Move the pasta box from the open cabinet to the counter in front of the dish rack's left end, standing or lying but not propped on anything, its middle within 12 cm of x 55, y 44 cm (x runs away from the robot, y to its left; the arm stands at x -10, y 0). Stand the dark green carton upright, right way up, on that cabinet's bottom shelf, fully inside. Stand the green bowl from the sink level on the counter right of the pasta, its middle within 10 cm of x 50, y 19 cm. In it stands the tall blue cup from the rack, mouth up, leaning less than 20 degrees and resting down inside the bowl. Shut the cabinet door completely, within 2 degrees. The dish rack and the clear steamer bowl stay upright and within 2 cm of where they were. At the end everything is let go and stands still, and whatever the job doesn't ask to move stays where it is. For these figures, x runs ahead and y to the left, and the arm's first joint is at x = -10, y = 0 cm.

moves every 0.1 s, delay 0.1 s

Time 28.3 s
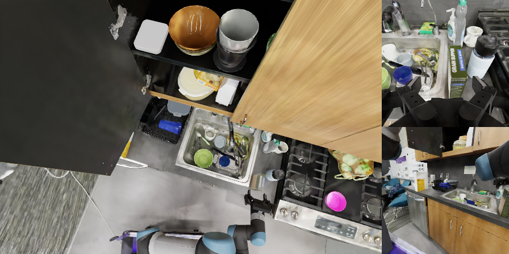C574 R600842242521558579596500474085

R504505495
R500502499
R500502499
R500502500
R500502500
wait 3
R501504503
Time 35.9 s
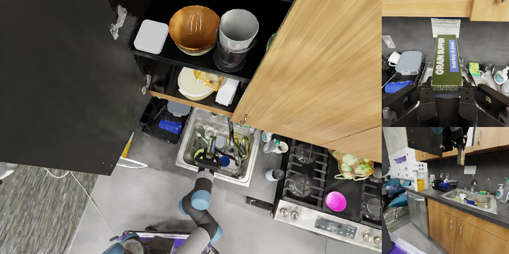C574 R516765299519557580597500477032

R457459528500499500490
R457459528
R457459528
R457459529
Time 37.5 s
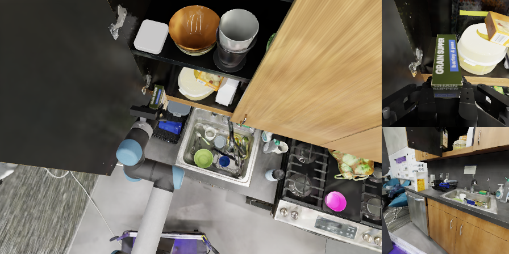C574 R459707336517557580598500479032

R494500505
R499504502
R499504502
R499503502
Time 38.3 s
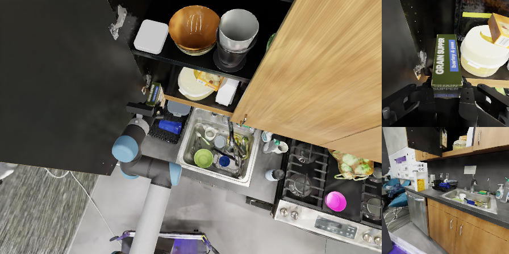C574 R457707338517558580598500479032

hold
hold
hold
R501499505
R505498520
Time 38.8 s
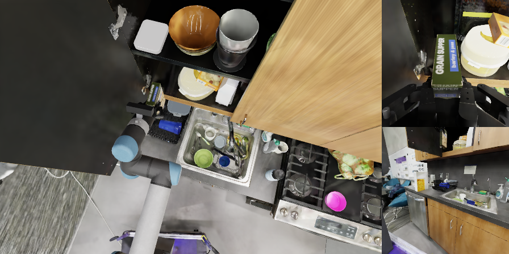C574 R457707338517558580598500479032

R509498539
R512500556
R514504566
R515508569
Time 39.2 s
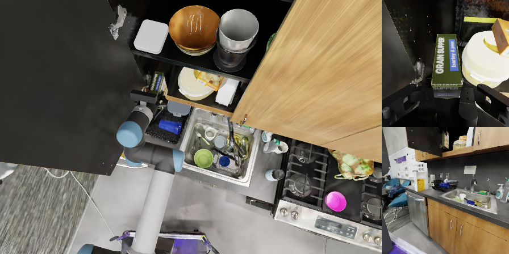C574 R461707356517557580598500479032

R514513566
R511516557
R508516545
R505511528
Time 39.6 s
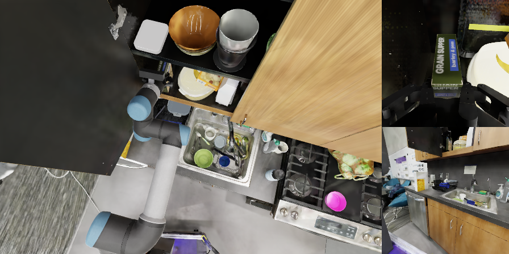C574 R466712378517557580598500479032

R503505512
R501502502
hold
hold
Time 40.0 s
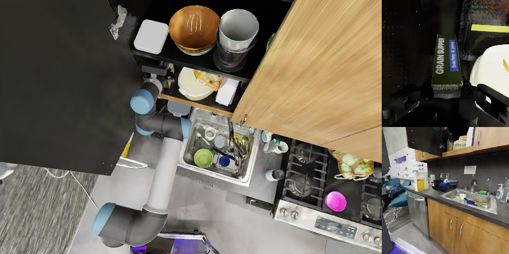C574 R466714381517558580598500479032

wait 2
R500500500
R500501500
R500502500
R500502500
R500502500
R500502500
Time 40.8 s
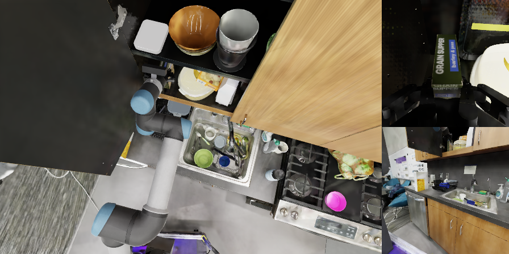C574 R466714381517558580598500479032

R500503500
hold
R500502499
R500502499
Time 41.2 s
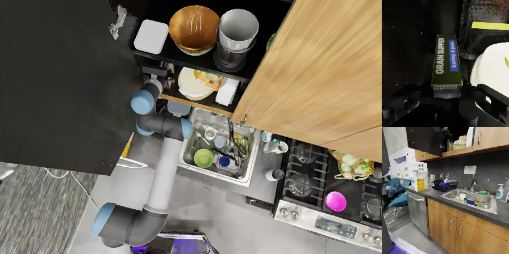C574 R466715381517558580598500479032

R500503499
R500500500
hold
hold
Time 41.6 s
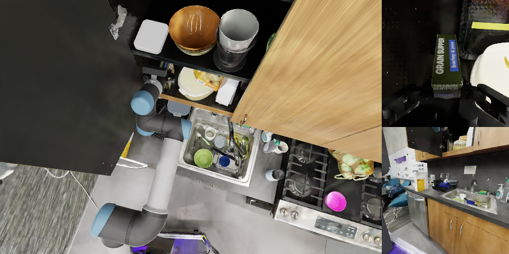C574 R466715381517557580598500479032

R500502500
R500502500500500500522
R500502500500500500522
R500501500500500500522
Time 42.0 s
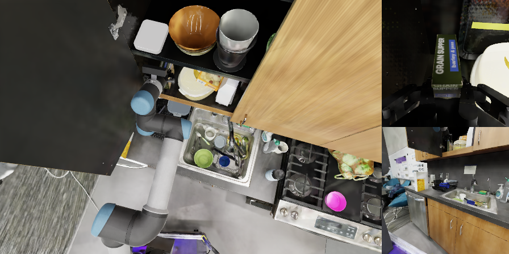C574 R466715381517557580598500479040

R500500500500500500514
hold
hold
hold
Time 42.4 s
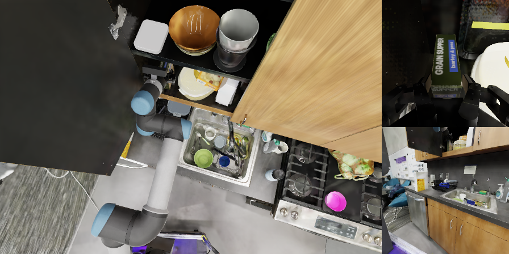C574 R466715381517557580598500479054

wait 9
R500500497
R498500489
R497499477
R495499465
R493501454
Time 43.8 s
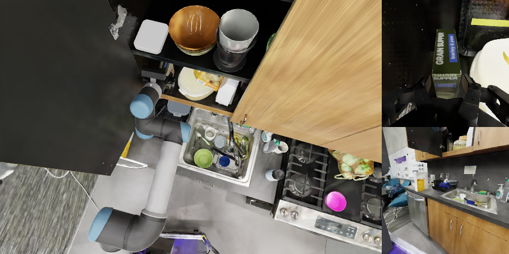C574 R465716374517558580598500479054

R491504444
R490506436
R489511432
R489514432
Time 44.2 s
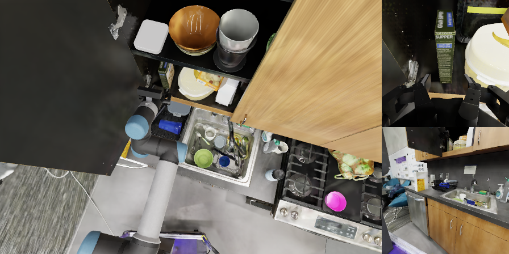C574 R461720352517558580598500479054

R489515436
R490515443
R492513455
R496508471
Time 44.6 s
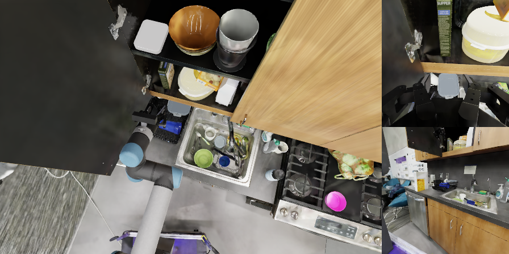C574 R457726331517558580598500479054

R499503487
R501499496
hold
hold
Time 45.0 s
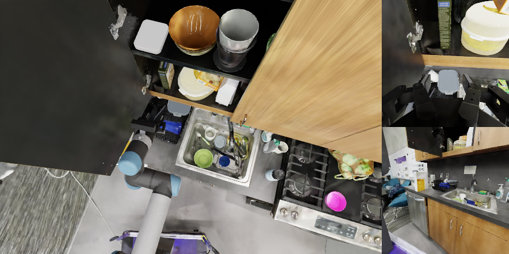C574 R456726328517557580598500479054

hold
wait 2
R503507503499501501500
R513525511495504504500
R527553522490509508500
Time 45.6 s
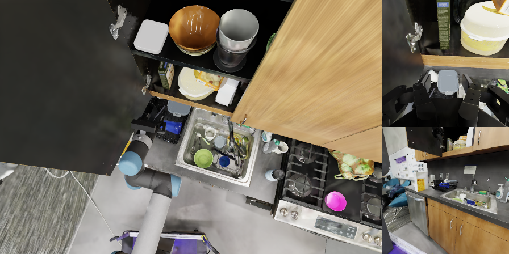C574 R458729329518559579597501478054

R542581530485514512500
R553607533482518515500
R562629530479522516500
R566647522476526517500
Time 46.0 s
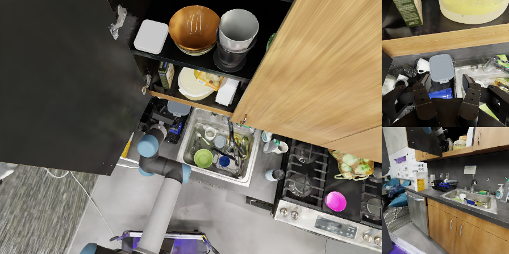C574 R475764340520577560589511457054

R543599511484518511500
R543605502483519511500
R547623493480522511500
R541609493483519510500
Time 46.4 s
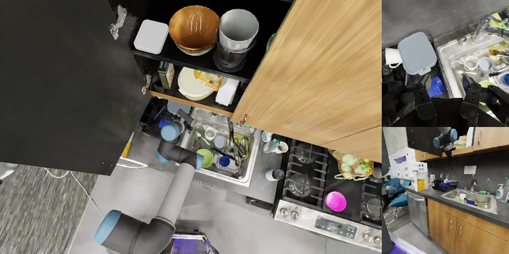C574 R494808342519592533572510431054

R535606484483519509500
R535615473482520509500
R530601476484518507500
R524591471485516506500
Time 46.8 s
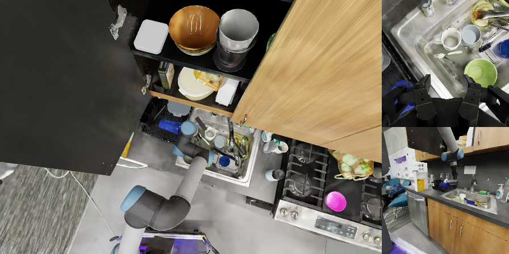C574 R506848333514599508552500415054

R520591467484517505500
R523609457481520506500
R515582463486515504500
R508551476491509503500
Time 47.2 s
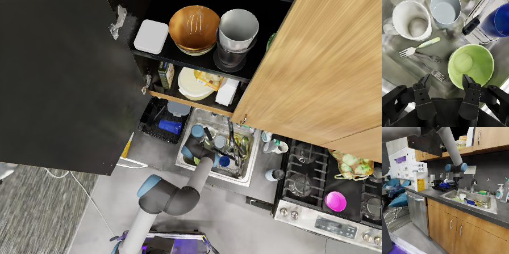C574 R513878321507599487535486407054

R503524489496504501500
R501508497
R500503499
R500503499
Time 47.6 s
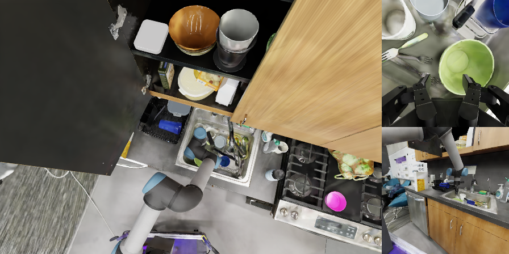C574 R514884318506599484532483407054

R500503499
R500502500
hold
hold
